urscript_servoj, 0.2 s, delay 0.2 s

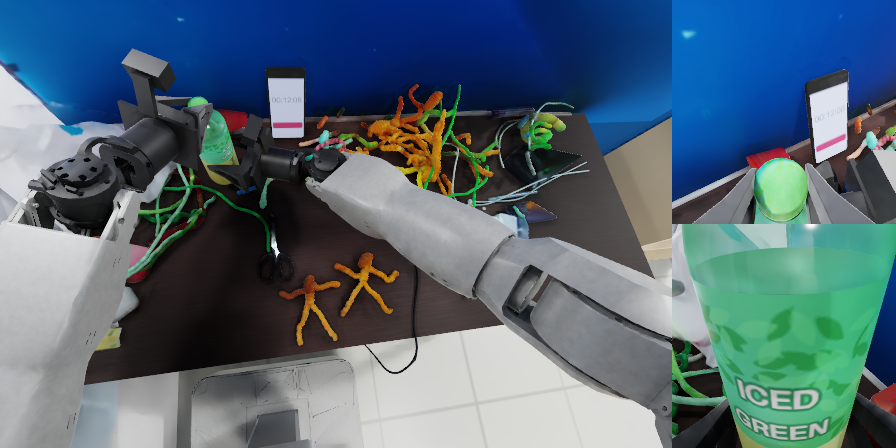R joints -36 -26 72 60 -46 22 33, 612 42 72, 33 93 -15, 94 -34 -1, 61. L joints -2 8 -15 -103 2 31 12, 611 48 202, 82 -43 -38, -46 -89 0, 29. Camera 272 -61 626, 31 -16 -94, -13 -98 13
servoj([-0.6323, -0.4614, 1.2591, 1.0426, -0.8031, 0.3919, 0.5680]) # right
rq_move(81) # right
servoj([-0.0323, 0.1399, -0.2595, -1.7943, 0.0416, 0.5366, 0.2102]) # left
rq_move(174) # left

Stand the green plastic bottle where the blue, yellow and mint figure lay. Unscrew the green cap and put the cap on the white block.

servoj([-0.5989, -0.4819, 1.2546, 1.1162, -0.7857, 0.3660, 0.4092]) # right
rq_move(194) # right
servoj([-0.0412, 0.1173, -0.2596, -1.7989, 0.0333, 0.5415, 0.1622]) # left
rq_move(255) # left
